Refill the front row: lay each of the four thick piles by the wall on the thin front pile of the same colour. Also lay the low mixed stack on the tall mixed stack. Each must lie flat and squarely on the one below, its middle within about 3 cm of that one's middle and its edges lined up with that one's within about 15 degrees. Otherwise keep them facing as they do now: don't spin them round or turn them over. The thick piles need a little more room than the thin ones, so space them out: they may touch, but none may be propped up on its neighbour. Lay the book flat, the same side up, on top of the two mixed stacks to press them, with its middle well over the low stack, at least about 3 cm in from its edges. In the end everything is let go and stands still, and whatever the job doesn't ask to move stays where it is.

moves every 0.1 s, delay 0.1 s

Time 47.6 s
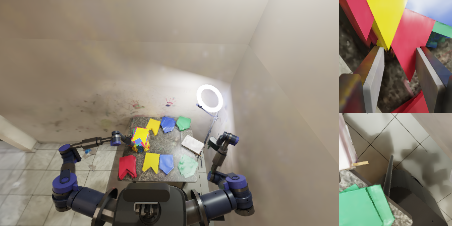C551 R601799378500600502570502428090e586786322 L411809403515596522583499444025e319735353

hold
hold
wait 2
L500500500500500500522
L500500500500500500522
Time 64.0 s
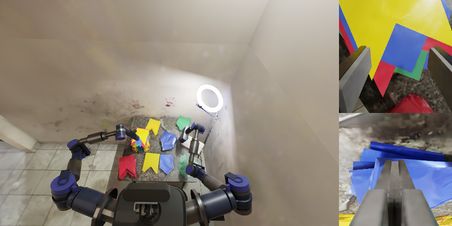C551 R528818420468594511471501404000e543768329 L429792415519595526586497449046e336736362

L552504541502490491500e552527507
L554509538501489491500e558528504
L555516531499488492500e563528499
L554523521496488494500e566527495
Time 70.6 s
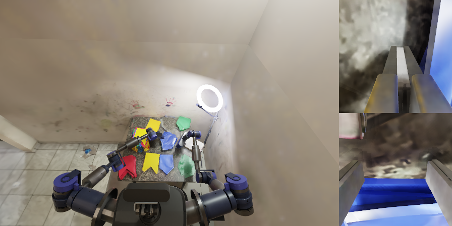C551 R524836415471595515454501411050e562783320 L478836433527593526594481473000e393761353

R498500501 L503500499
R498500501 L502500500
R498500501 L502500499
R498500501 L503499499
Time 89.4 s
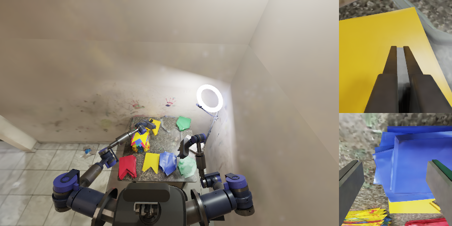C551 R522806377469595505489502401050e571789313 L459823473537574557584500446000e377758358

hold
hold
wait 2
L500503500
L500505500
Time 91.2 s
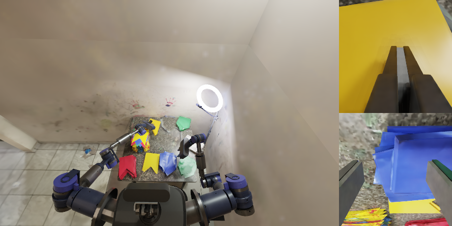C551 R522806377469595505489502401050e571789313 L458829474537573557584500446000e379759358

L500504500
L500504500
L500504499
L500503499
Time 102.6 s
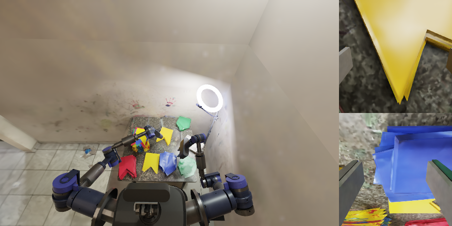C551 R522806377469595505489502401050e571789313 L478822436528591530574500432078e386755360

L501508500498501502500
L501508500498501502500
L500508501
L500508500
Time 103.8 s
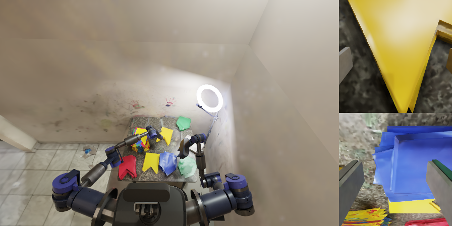C551 R522806377469595505489502401050e571789313 L478830436526593527573500431078e390754359

L500505500
L500504500
L500503500
L500503500
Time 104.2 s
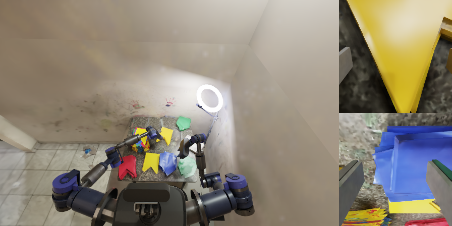C551 R522806377469595505489502401050e571789313 L478832436526593527573500431078e391755358

L500503499
L500503499
L500503500
L501502500
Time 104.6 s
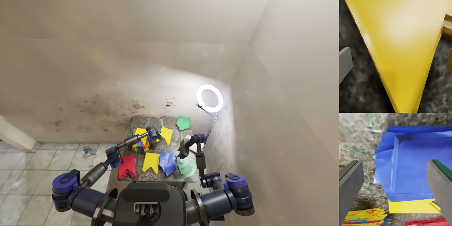C551 R522806377469595505489502401050e571789313 L478833436526593527573500431078e391755358

L501502500
L500502500
L500502500
L500502500
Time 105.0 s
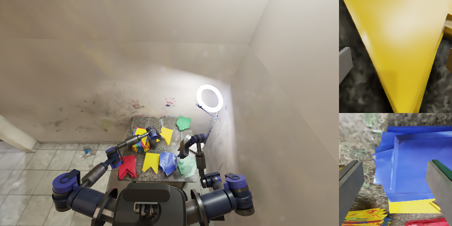C551 R522806377469595505489502401050e571789313 L478834436526593527573500431078e391755358

L500503500
L500503499
L500502499
L500502500
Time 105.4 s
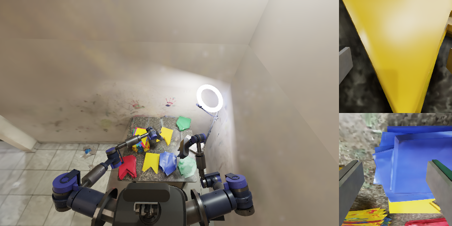C551 R522806377469595505489502401050e571789313 L478835436525593527573500431078e391756358

L500502500
hold
hold
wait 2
L500500500499500501460
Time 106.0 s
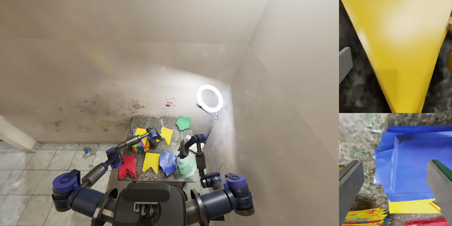C551 R522806377469595505489502401050e571789313 L478836436526593527573500431078e392756358

L500500500499500501460
L501500500500500500460
L500500500500500500460
L500500500500500500460
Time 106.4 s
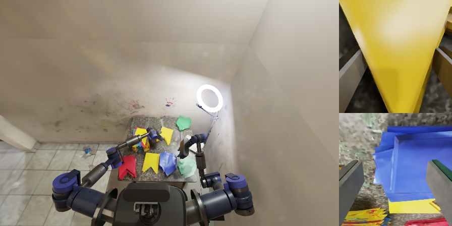C551 R522806377469595505489502401050e571789313 L478836436525593527573500431054e392755358

L500500500500500500460
hold
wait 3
L500486500
L500472500
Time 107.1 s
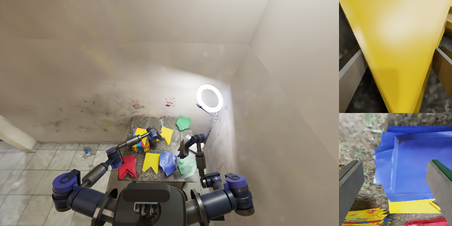C551 R522806377469595505489502401050e571789313 L478835435525593527573500431052e392755358

L499468500500500500460
L500468500500500500460
L500469494500499500460
L499470489501499500460
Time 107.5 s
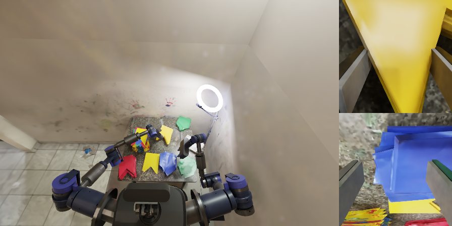C551 R522806377469595505489502401050e571789313 L478821433524593526573500431047e389752361

L498474485501499501460
L497476481
L498477478501498500490
L498479478501497500490
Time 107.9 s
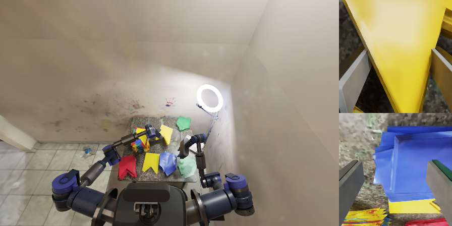C551 R522806377469595505489502401050e571789313 L477809426523593528574502433047e385752361

L497480476501498501490
L497481475501498501490
L498481475501498501490
L497482475500498501490
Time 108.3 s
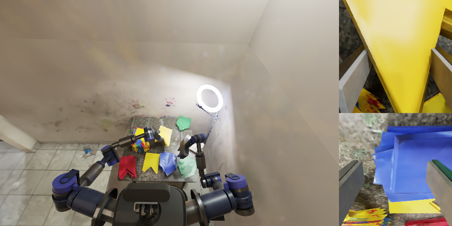C551 R522806377469595505489502401050e571789313 L476802416521593530576504435046e382753361

L499490486
L500498497
hold
hold
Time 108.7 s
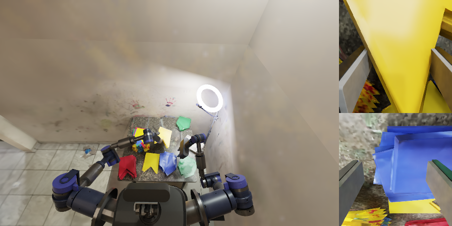C551 R522806377469595505489502401050e571789313 L475798411520593530577504436046e382755360

L499503492501500501490e501506496
L495511470501500504490e503520485
L489517443502499507490e506535470
L484515425503497507490e507546457
L478508418503495505490e507549447
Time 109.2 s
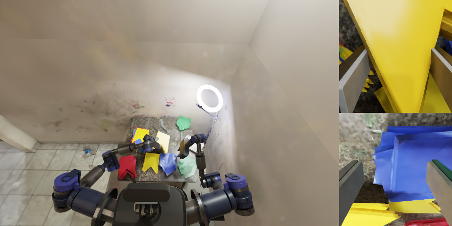C551 R522806377469595505489502401050e571789313 L470802395512593534578512439046e383764351

L472498420503491501490e506546442
L468492430502489499490e504538443
L471491446500489498490e504527453
L481494467499492498490e502516470
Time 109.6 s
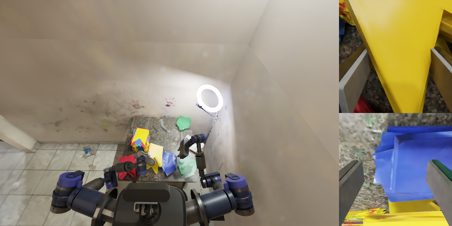C551 R522806377469595505489502401050e571789313 L456801361505592538587515453045e386782329

L493498487e500506488
L499500497
hold
hold
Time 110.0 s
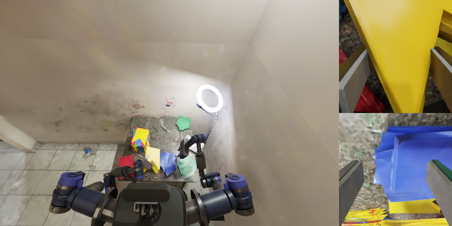C551 R522806377469595505489502401050e571789313 L454800358504592538588515455045e385785323

hold
L498505500
L496511500
L496510500
L495510499
L495512499
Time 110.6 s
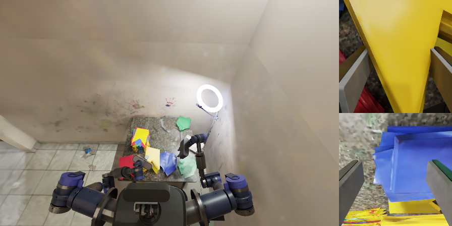C551 R522806377469595505489502401050e571789313 L453803358505592538588514455045e383786322

L496510499e494506486
L496509499e495507484
L496512499
L496510499
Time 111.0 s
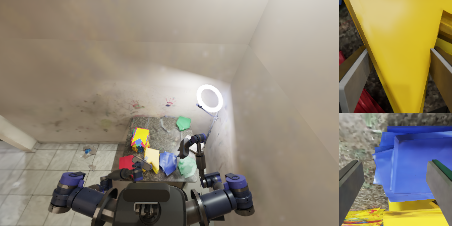C551 R522806377469595505489502401050e571789313 L451808357506592538588513455045e379788317

L495510499
L496512499
L496510499e495505486
L496510499e496506483
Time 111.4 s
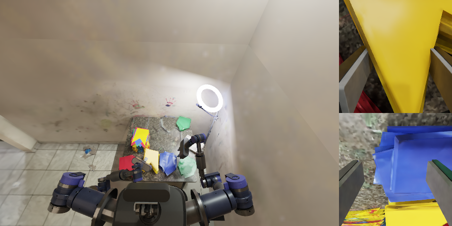C551 R522806377469595505489502401050e571789313 L449812357505592538588514455045e376789315

L496513498
L497510499
L497510498
L497511498
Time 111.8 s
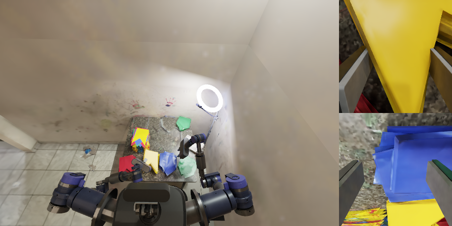C551 R522806377469595505489502401050e571789313 L448816357505592538588514455045e374791310

L496510498e495504486
L497509498e496504484
L498509498500500499490
L498509498
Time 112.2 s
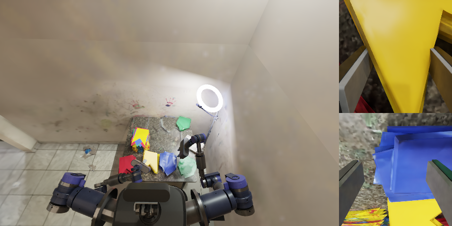C551 R522806377469595505489502401050e571789313 L447820356506592539588513455045e371792306

L498507498
L498506498499500498490
L498506499498500497490e496503486
L497506499e498503485
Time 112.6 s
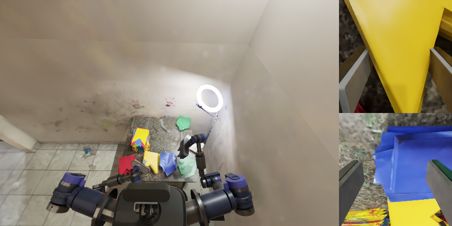C551 R522806377469595505489502401050e571789313 L446823356508592538589511455045e368793303

L497506498499500499490
L498505499499500498490
L499504499
L499503499
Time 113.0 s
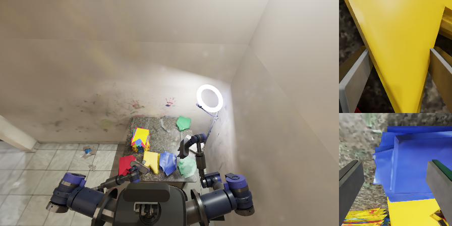C551 R522806377469595505489502401050e571789313 L446825356511592537589507455045e367794299

L499503499499501499490e501502489
L498504499e500502486
L498504498
L499503499499500499490
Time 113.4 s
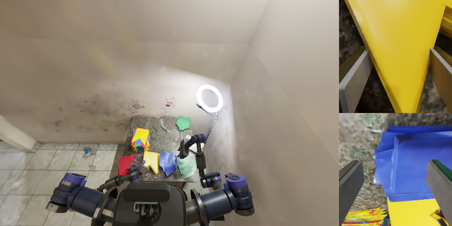C551 R522806377469595505489502401050e571789313 L446826356512592536589506455044e366794296

L499503499
L499503499
L499503499e501501490
L498503500500501499490e502502488
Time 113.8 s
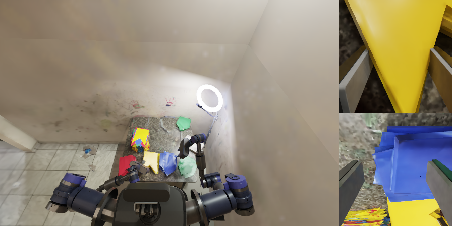C551 R522806377469595505489502401050e571789313 L445827356513592536589504455044e365794294

L499503499
L499503499499500499490
L499503499
L499503499
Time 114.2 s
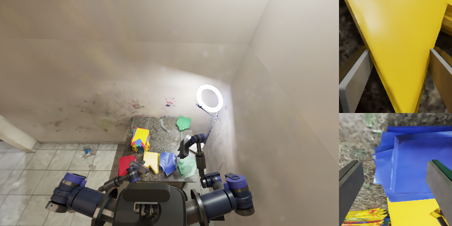C551 R522806377469595505489502401050e571789313 L445828356515592535589502455044e365795291

L499503499
L498503499499501500490e503501490
Le504501490
hold
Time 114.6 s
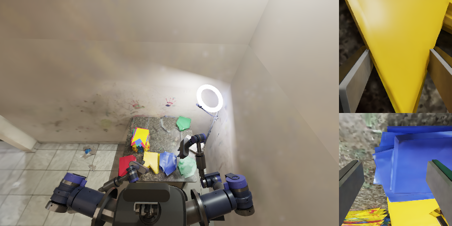C551 R522806377469595505489502401050e571789313 L445829356516593535589501455044e365795290

hold
hold
L500500500500500500525
L500500499500500500525
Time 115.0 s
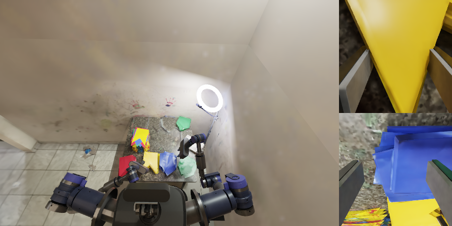C551 R522806377469595505489502401050e571789313 L445829356516593534589502455048e366795289

L500501499500501500516
hold
hold
hold
